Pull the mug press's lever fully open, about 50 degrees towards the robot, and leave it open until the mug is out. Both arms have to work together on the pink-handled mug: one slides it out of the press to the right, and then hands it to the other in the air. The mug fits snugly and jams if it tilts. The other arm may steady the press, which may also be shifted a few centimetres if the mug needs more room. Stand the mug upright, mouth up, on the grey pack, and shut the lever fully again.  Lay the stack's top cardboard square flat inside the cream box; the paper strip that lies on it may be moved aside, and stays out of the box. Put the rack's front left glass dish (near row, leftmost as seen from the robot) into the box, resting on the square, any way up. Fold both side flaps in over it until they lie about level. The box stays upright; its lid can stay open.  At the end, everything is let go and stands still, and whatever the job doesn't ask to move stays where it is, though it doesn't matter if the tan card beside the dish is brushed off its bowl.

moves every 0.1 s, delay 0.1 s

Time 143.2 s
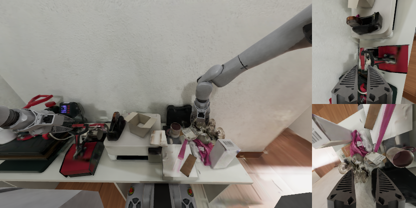C534 R579626376524595520408515536088e604493305 L376601348495577563505563423036e384530208 E500533

R508505498e506509500
R506505498e507510500
R504505498499499499500
R504504499
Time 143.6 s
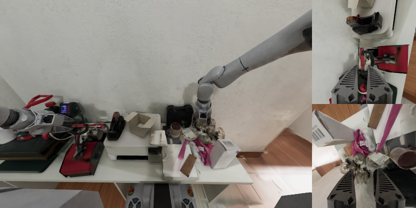C534 R582627376525595519408518534088e605495305 L376601348495577563505563423036e384530208 E500533

R504503500499498499500
R503503499
R502503499e505507499
R500502499e505507500
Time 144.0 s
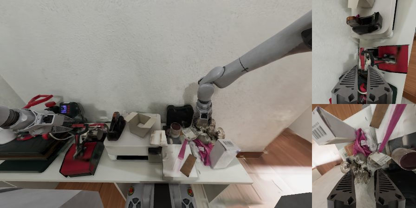C534 R584628376526595519407519532088e605496305 L376601348495577563505563423036e384530208 E500533

R499502498
R499501499
R498501499
R498501499
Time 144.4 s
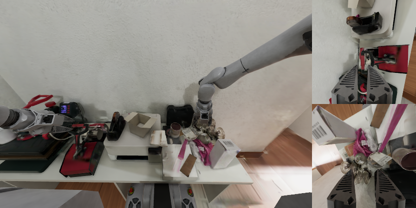C534 R584628376526595519407519532088e606497305 L376601348495577563505563423036e384530208 E500533

hold
hold
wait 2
R502507505500493504495
R505514509499487508495
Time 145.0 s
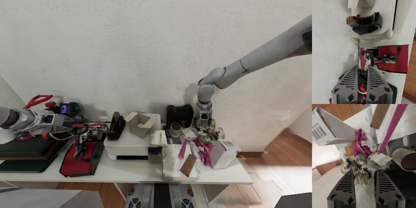C534 R583628376525595520406518530088e607498305 L376601348495577563505563423036e384530208 E500533

R509519507497485509492
R509519507497485510492
R509520506497484510492e518526492
R510520505497485510492e516529494
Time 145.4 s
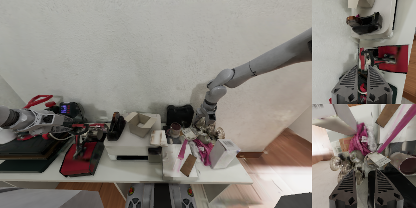C534 R585634381508597522400506507076e612503303 L376601348495577563505563423036e384530208 E500533

R509522504497486511492
R509521504497485510492
R508520505497485510492
R507520506497485510492
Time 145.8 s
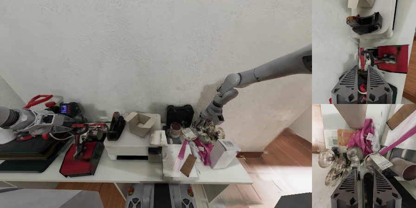C534 R588642385486597519402490481061e615514303 L376601348495577563505563423036e384530208 E500533

R504523505498488507492
R500524504499492504492
R497521505499494504492
R498514503499497503492
